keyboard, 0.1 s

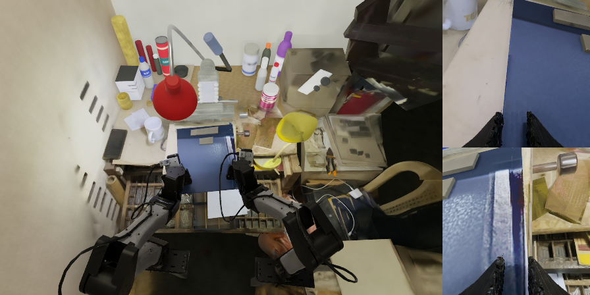R 77 840 469, -15 48 86, 97 23 4, 20. L -155 837 439, -4 49 87, 97 -20 15, 21. Camera 854, 2 84 54, 100 -2 0

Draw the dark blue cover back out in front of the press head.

R> s3 L> s3 x1
